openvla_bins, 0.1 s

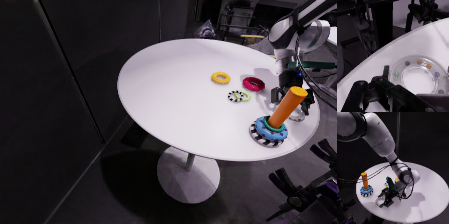R 468 12 606, -3 98 -17, -100 -3 -2, 85. Camera 444, 3 -70 -72

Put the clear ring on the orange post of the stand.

128 116 115 128 128 128 128
